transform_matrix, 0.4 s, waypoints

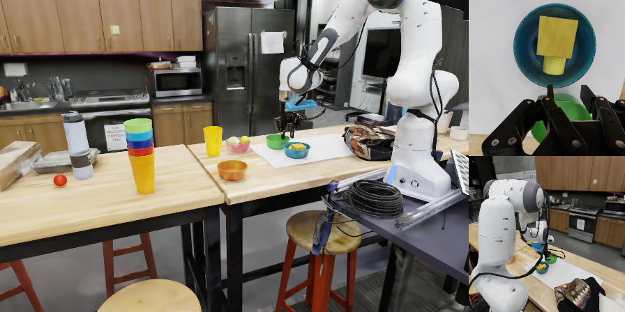R 491 116 89, -1 -2 -100, 18 98 -2, 44. Camera -532 1053 510, 79 -50 -35, -54 -84 -1
matrix: -0.983 0.182 -0.009 0.491 0.182 0.983 -0.017 0.116 0.006 -0.018 -1.000 0.089; gripper: 0.044

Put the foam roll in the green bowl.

matrix: -0.960 0.279 -0.002 0.459 0.279 0.960 0.005 0.106 0.003 0.004 -1.000 0.101
